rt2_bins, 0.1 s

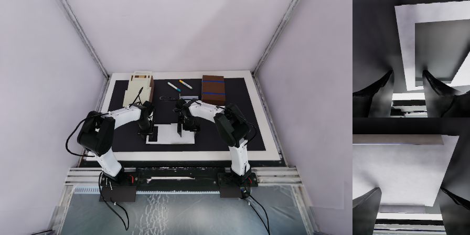R 258 -60 16, -2 2 -100, 2 -100 -2, 76. L 238 188 15, -2 1 -100, -2 -100 -1, 36. Camera -101 -15 855, 49 3 -87, 1 -100 -3

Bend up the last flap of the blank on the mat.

0 128 126 128 124 128 128 73 128 128 128 128 128 128 158
